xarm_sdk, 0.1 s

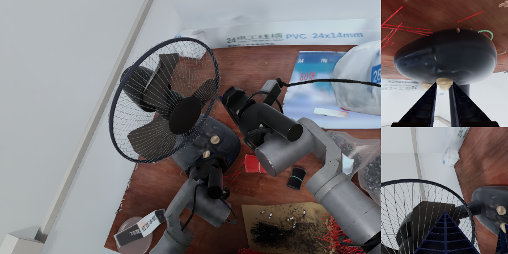R 570 153 276, 58 74 -35, -22 -27 -94, 0. L 472 240 67, 60 38 -71, -54 84 -1, 29. Camera 174 -180 984, 35 46 -82, 31 -88 -36
right.set_servo_cartesian([570.0, 153.3, 276.2, -110.3, 0.3, -38.5])
right.set_gripper_position(0)
left.set_servo_cartesian([471.6, 239.7, 67.1, -179.4, 45.1, -146.6])
left.set_gripper_position(241)

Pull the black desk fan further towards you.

right.set_servo_cartesian([570.0, 155.7, 276.4, -110.3, 0.3, -38.5])
left.set_servo_cartesian([470.4, 238.0, 68.3, -179.3, 45.1, -146.6])
left.set_gripper_position(0)
